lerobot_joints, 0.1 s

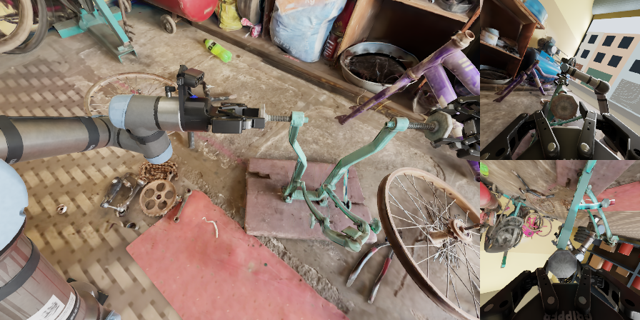R joints -86 -128 -51 -183 169 -22, 591 -279 408, -26 96 1, -91 -25 -33, 61. L joints -88 -108 -115 41 13 -25, 498 76 407, 27 -96 0, -86 -24 45, 69. Camera 152 4 751, 54 19 -82, 33 -94 -1
{"right_j1.pos": -86.0, "right_j2.pos": -128.5, "right_j3.pos": -50.7, "right_j4.pos": -183.2, "right_j5.pos": 168.8, "right_j6.pos": -22.3, "right_grip.pos": 70, "left_j1.pos": -87.8, "left_j2.pos": -107.6, "left_j3.pos": -115.0, "left_j4.pos": 40.8, "left_j5.pos": 13.0, "left_j6.pos": -25.1, "left_grip.pos": 79}

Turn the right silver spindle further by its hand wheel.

{"right_j1.pos": -85.9, "right_j2.pos": -128.3, "right_j3.pos": -51.3, "right_j4.pos": -182.1, "right_j5.pos": 169.2, "right_j6.pos": 14.7, "right_grip.pos": 24, "left_j1.pos": -87.8, "left_j2.pos": -107.5, "left_j3.pos": -115.1, "left_j4.pos": 40.5, "left_j5.pos": 13.0, "left_j6.pos": -62.7, "left_grip.pos": 79}
